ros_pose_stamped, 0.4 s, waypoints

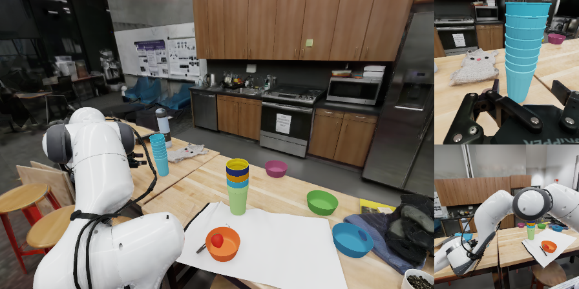R 487 540 126, 84 -47 -26, -49 -87 -1, 88. Camera -122 -317 655, 76 49 -43, 52 -85 -5
pose: {position: {x: 0.4874, y: 0.5400, z: 0.1261}, orientation: {x: 0.767, y: -0.205, z: 0.588, w: 0.152}}
gripper: {position: 0.0878}

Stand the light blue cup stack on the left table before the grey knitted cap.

pose: {position: {x: 0.4847, y: 0.5381, z: 0.1308}, orientation: {x: 0.764, y: -0.210, z: 0.588, w: 0.162}}
